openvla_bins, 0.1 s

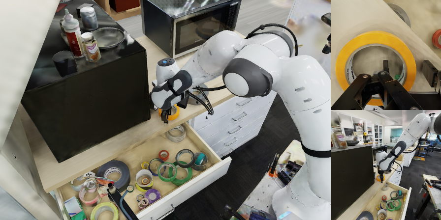R 10 37 1220, 2 67 74, -25 72 -65, 50. Camera 935, 0 -68 -74

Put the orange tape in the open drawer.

128 128 128 128 128 128 28
